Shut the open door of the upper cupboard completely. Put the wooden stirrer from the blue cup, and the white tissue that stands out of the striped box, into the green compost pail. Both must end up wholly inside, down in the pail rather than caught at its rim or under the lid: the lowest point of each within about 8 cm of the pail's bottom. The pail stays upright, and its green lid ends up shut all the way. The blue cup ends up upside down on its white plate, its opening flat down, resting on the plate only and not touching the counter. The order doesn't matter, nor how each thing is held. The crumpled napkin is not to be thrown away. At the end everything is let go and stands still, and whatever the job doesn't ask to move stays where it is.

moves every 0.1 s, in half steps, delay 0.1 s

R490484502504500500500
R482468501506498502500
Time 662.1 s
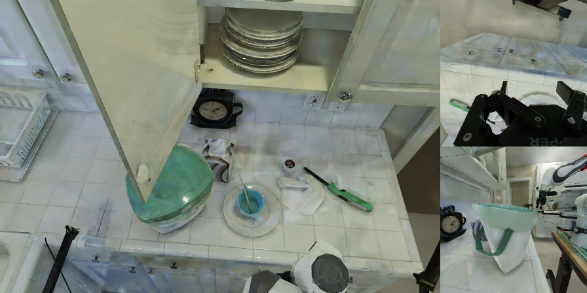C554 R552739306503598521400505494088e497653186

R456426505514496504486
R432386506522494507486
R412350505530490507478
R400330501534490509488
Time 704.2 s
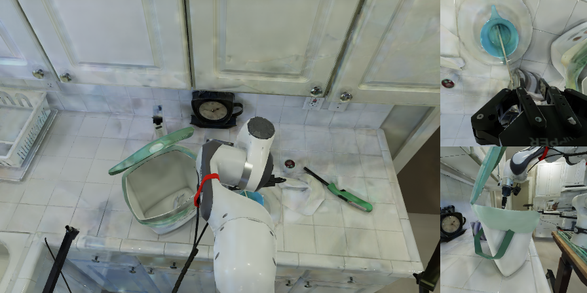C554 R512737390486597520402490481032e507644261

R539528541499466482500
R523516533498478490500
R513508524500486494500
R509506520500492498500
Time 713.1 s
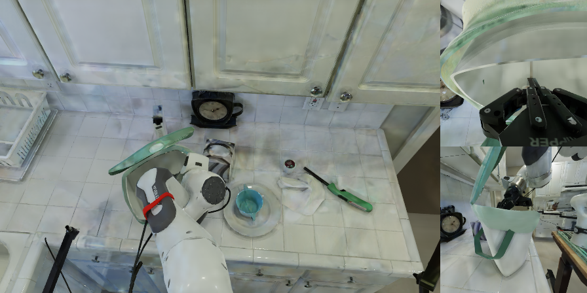C554 R458739389457573553421499438003e498642254

R502502490
R502502490
R500502488
R500502488
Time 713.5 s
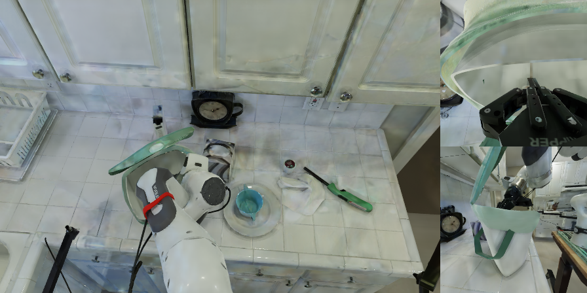C554 R458739388458573554422500438003e498642254

R500500490
R502498492
R502494494
R502494496
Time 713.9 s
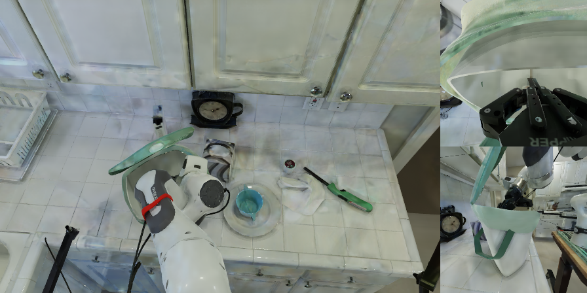C554 R458740388458573554422501438003e498642254

R502494496
R502496498
hold
hold
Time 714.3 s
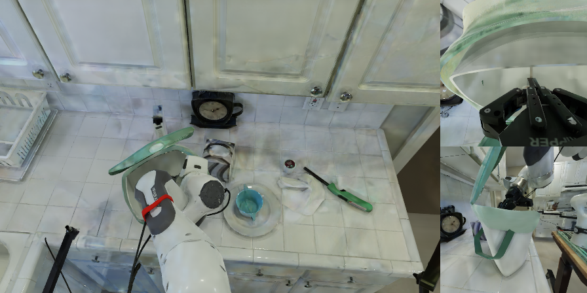C554 R458739387458573554422501438003e498642253

hold
hold
hold
R498500500498498500514
R498500500498498500510
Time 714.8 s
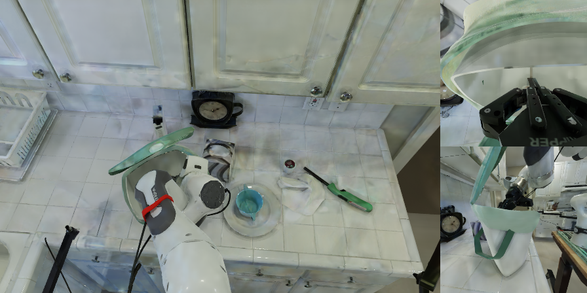C554 R458739387458573554421501438004e498641253

R498500500498500500509
hold
hold
hold
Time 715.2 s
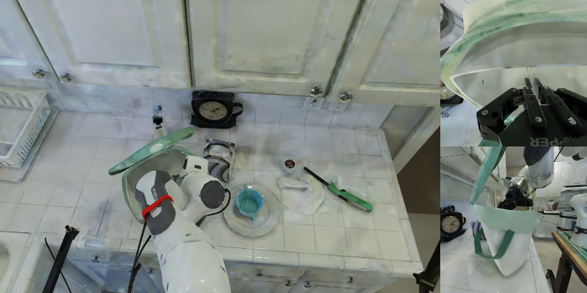C554 R458739387458573554422501438013e498641253

hold
hold
hold
hold
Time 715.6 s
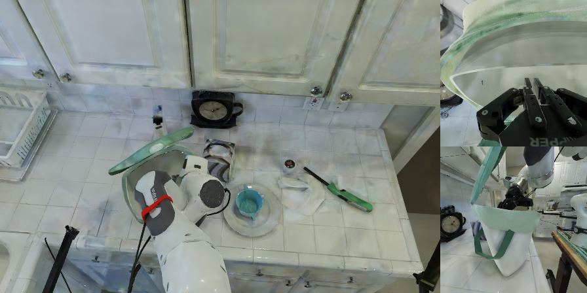C554 R458739387458573554422501438013e498641253

hold
hold
R504494502498502504500
R506488502496506506500
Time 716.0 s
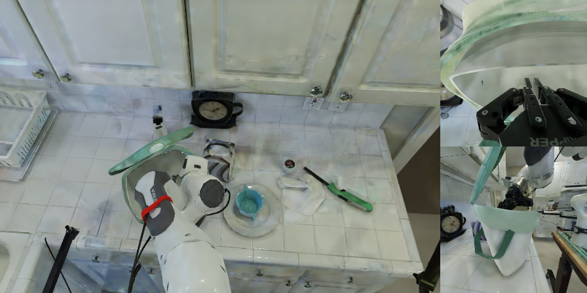C554 R458739387458574553421500438013e498641253

R514472502490516516500
R520458503483524522500
R526446501479530527500
R530438503477532531500
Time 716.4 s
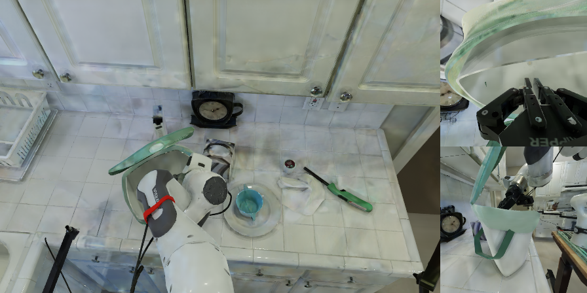C554 R460736387457574552417491445013e499641251

R532436503477534533500
R532436503475536533500
R530438503475536531500
R526438503475534531500
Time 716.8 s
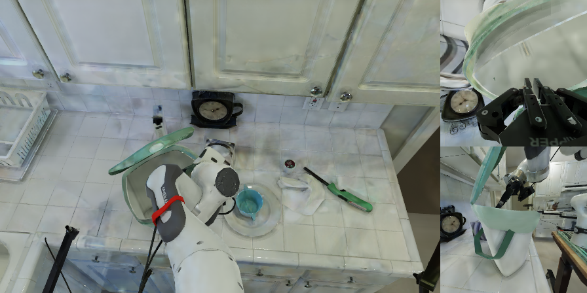C554 R464727387454573551412470463013e502640246

R514426490479530519500
R505414480486526508500
R483394460492520490495
R466378443499514476495
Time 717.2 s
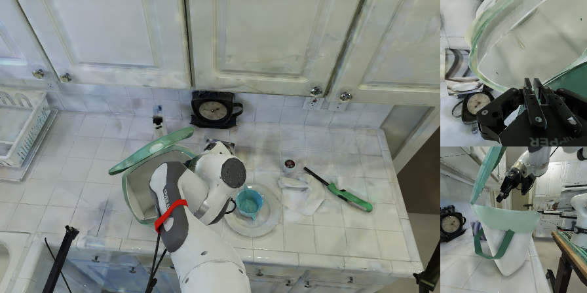C554 R467717385456575550410460481012e503639240

R456368429501510466493
R456364421503508462500
R462364423503508460494
R464366427503508458500
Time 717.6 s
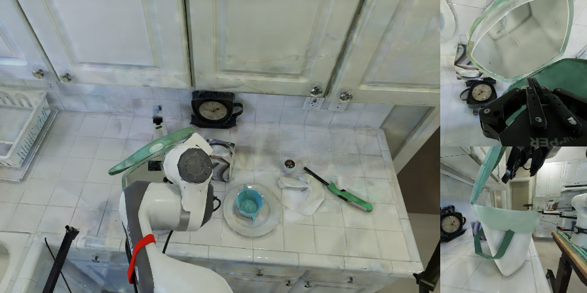C554 R460698374472581551404476485005e502639226

R459374451503508462495
R453382475503508466500
R437408532501504478500
R424430582500502488500
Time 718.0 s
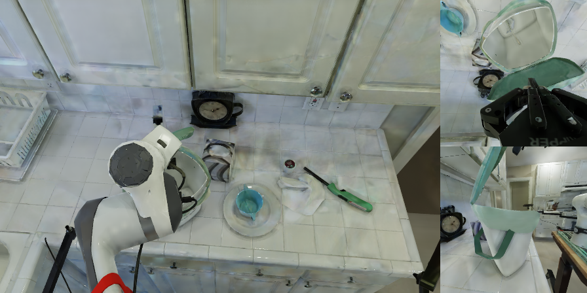C554 R454679364491584554401497489000e498640217

R419460616
R416482632
R431524612494496504500
R446554586494496506500
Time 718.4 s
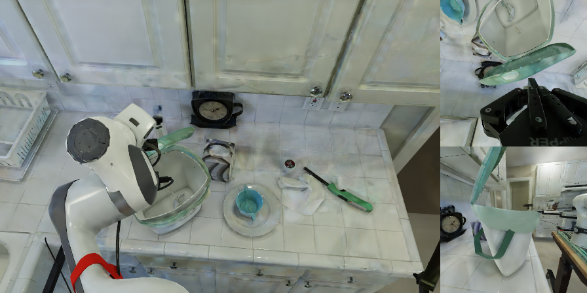C554 R445672374497583555400503491000e495639229

R467560547496496506500
R481552519500496506500
R500546488500496504500
R515550462500496504500
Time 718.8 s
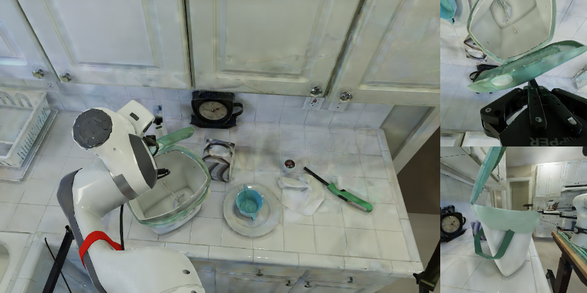C554 R443681380497585552400502491000e495639238

R530564441496496504500
R540576427494494504500
R540588425494494504500
R536596427496492504500
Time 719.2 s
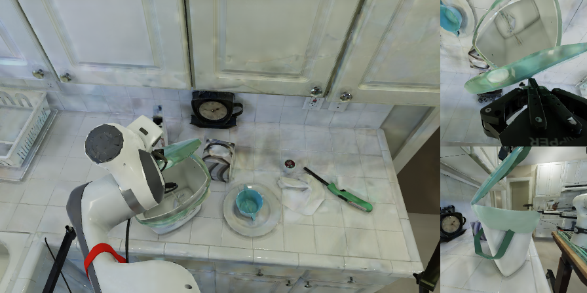C554 R448691374498588548400502493000e495639232

R526606437496492506500
R518612444496492506500
R509616458494492506500
R501618470494492506500
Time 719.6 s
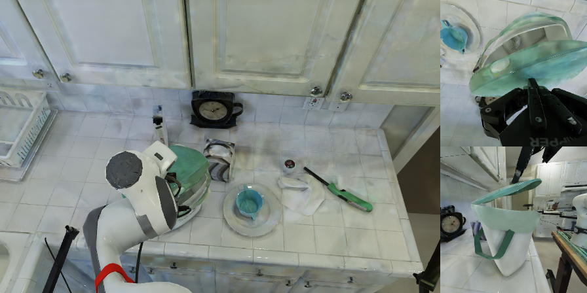C554 R455707365499590544400503493000e496639224

R492600484498492506500
R486584494500492506500
R480562503500492506500
R476546507502492506500
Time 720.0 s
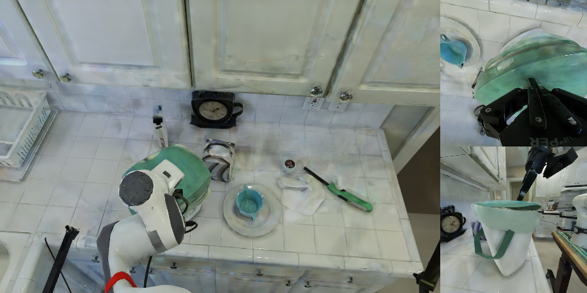C554 R458722361500591541400503493000e496639224

R474534513502492506500
R474530513504492506500
R474526515504494506500
R474526513504494506500
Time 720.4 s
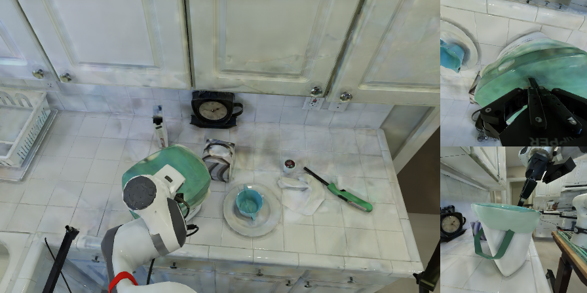C554 R457726360499592540400502492000e496639225

R476524513504494506500
R476524511502494504500
R478526511502494504500
R478526511502494504500
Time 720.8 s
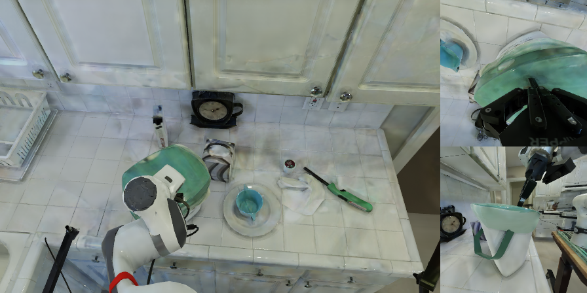C554 R457727361498591541400502492000e496639225

R478526509502494504500
R478526509502494504500
R478526509502494504500
R478526509502494504500
R484512506502496504500
R492500502
R512470492500496502500
R535440481498498502500
R566436486492498504500
R584442494488496506500
R598470515484492512500
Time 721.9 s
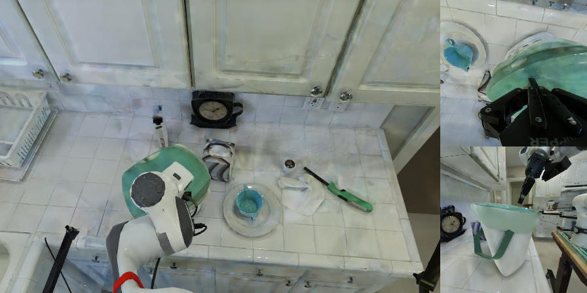C554 R466721359500592539400503494000e497639222

R605496531480490513500
R609516545478490515500
R608528555475490517500
R606538563475490517500
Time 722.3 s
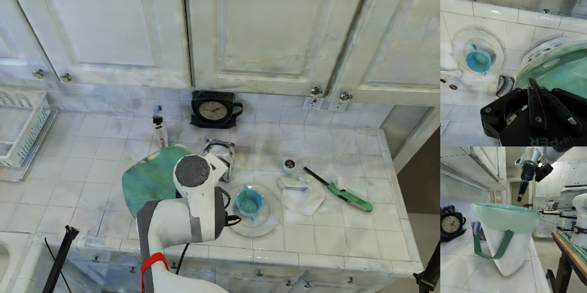C554 R486720360497595530400499494000e501639223

R606544569475490517500
R602552571477490517514
R600558573479490517508
R598566573479490517512
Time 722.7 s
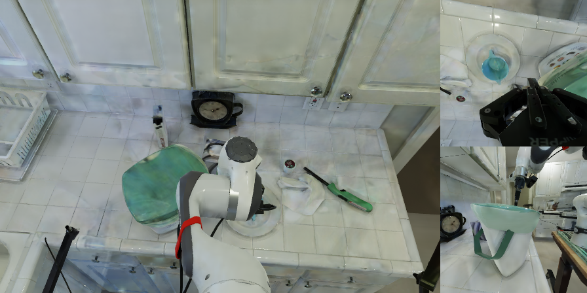C554 R506727365492598517400493494007e504639236

R598572573479490517500
R596574575481490517510
R594574575481492517506
R580566572485492518508
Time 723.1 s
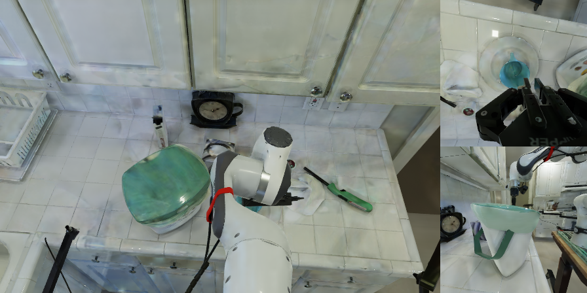C554 R524738370487599505401488494019e509641252

R566558568488492516500
R542542561494492514500
R523528553498492514500
R505514544502494512500
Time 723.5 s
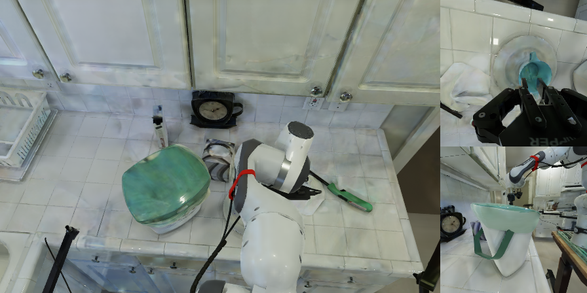C554 R537746375484599497401484494025e513646266

R493506538504494510500
R487502532504494510500
R485500528504494510500
R485502528504494510500
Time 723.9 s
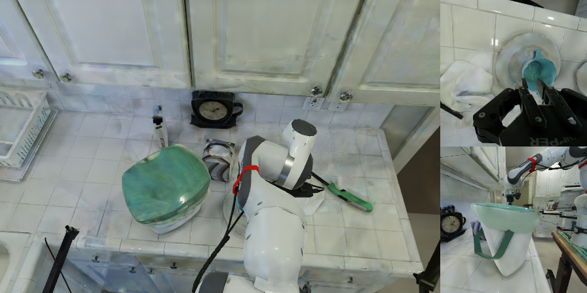C554 R539747376483599496402483494025e514648269

R485504528504494510500
R489506524504496508500
R493506518502498506500
R496502510
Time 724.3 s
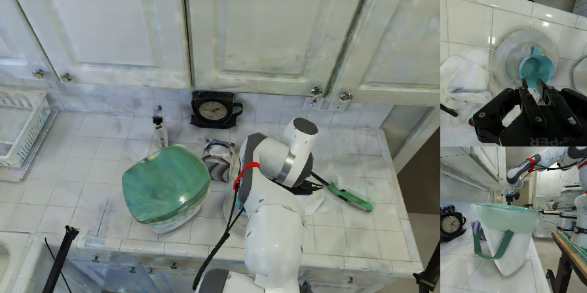C554 R537748379480598497402480492025e515649270

R498500504
hold
R500496496
R500498496
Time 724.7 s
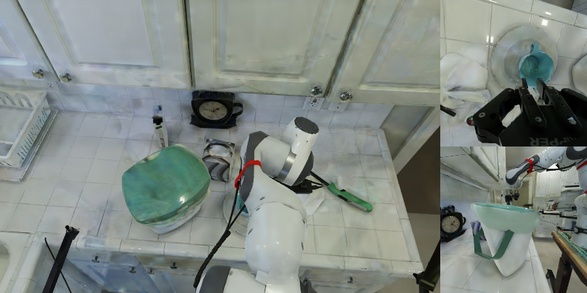C554 R537748380479598497403479492025e515650272

R500498496
R498498496
R498498496
R498498496
R498498496
R498498496
R498498496
R500498496
R500498496
R500498496
R500500496
R500500496
R500502496
R500502496
hold
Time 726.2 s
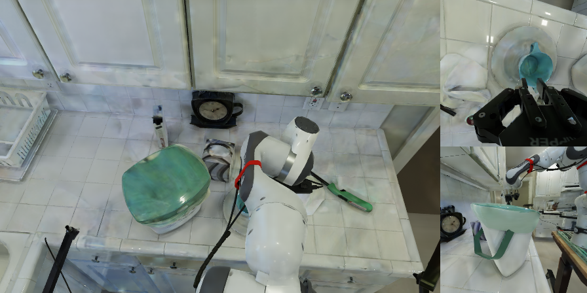C554 R537748380479598497403478492025e515650271

hold
hold
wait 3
R500518500502502498500
R500534500502504498500
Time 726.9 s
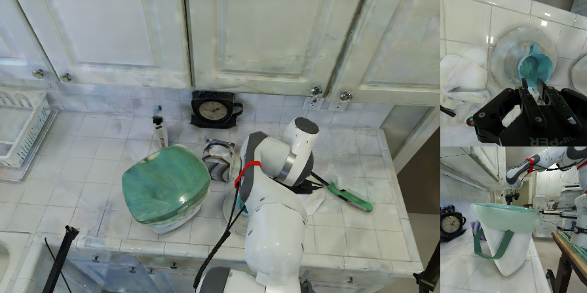C554 R537748379479598497403478492025e515650271

R500568500502510498500
R498592502502514498500
R498600504502512498500
R498600508502510498500
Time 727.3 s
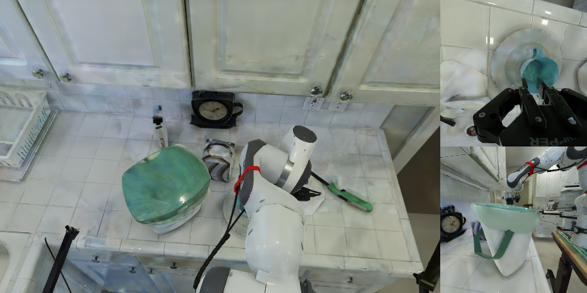C554 R537756377479598497402479495025e515650272

R498580514504506498500
R495560518
R495536520
R495520520
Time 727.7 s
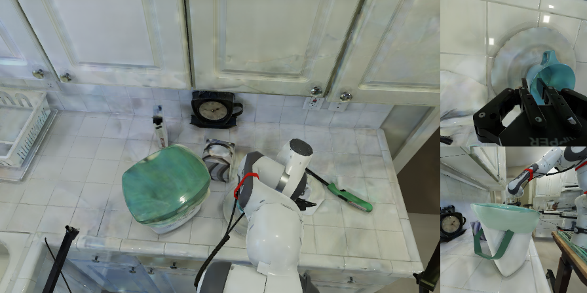C554 R537767376480598498402479498025e516651274

R495512520
R497510520
R498510516502500500475
R498510512500500500475
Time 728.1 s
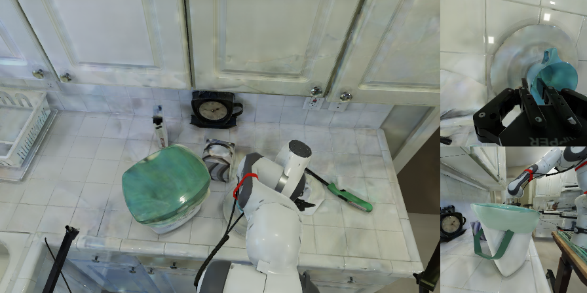C554 R537768377480598499402480498023e516652275

R500506510500500500478
R502502508500500500487
R504500506500500500494
R506504500498500500495
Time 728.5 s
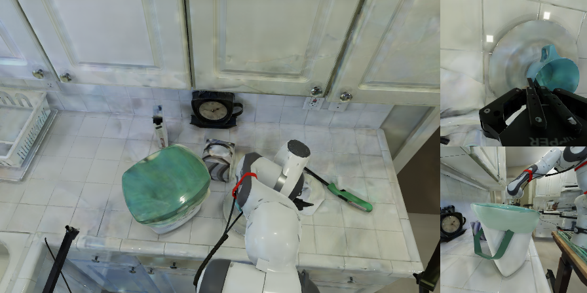C554 R536768379479598500402479499004e516652276

R506504498
R506504498
R506504498
R504502498
R504502498
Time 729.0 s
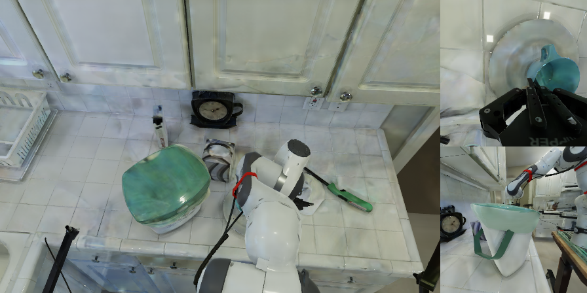C554 R536769379479598500402479499004e516652276

R504502496
R504502496
R504502496
R504502496
R504502496
R504502496
R502502496
R502502496
R502502496
R502500490498512500496
R502500486498524500496
R503498480498538500496
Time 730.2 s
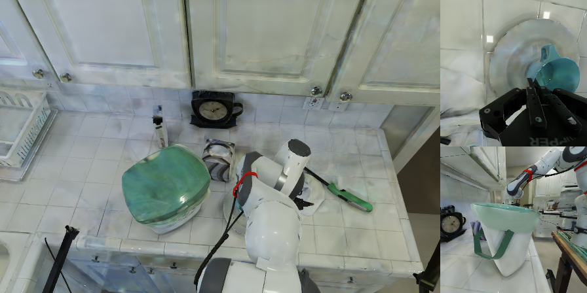C554 R536769379479598500402479501004e516653276

R499498474500548500496
R493496470502552498496
R489496468502556498496
R483496464502556496496
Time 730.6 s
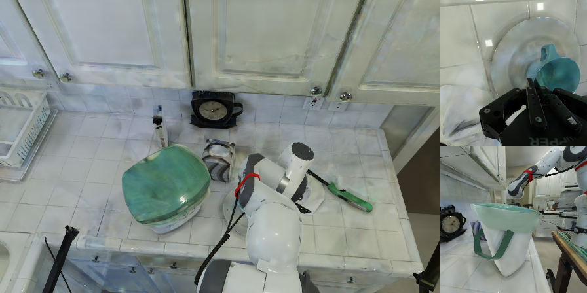C554 R538769378479598503405479523004e516652275

R481496461504556498496
R479496461504556498496
R479498459504558498496
R479498459502558498496
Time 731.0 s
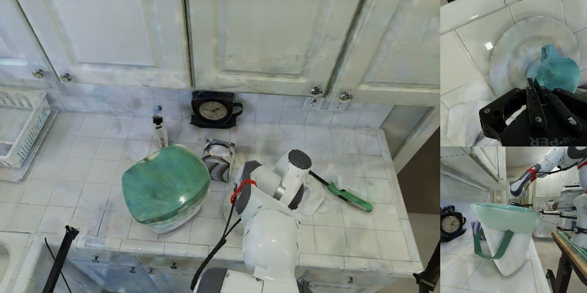C554 R537769376481598508415480548004e514649271

R477498459502556498496
R479500463502546498496
R483504466502538498496
R487504468502524498522
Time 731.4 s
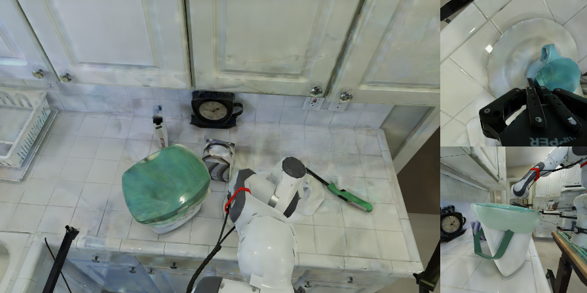C554 R534769374485598513430480569004e512647267

R491502472502514498522
R493502474502508498520
R493494480502504498512
R491488482
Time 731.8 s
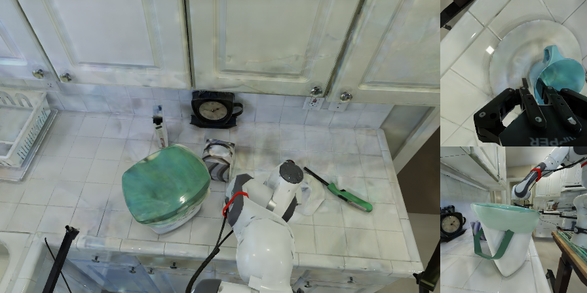C554 R534770372486598514435480574025e512646266

R490486484
R490486484
R494486486
R498490490
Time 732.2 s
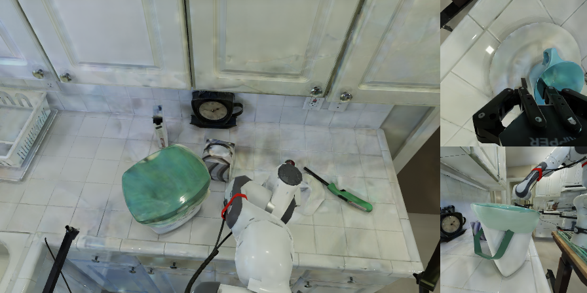C554 R533770371486598515436480574026e511646265

R500496494
hold
R502504500
R502504502
